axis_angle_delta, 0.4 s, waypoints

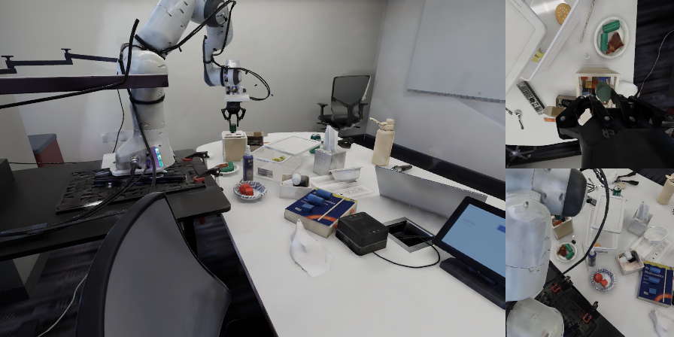R 464 411 214, 0 0 -100, -97 26 0, 39. Camera -42 -1002 580, 37 84 -39, 92 -40 0

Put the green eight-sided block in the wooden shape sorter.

position: 0.4 0.5 -4.6; rotation: 0.93 -0.33 -0.17 0.9; gripper: 0.0
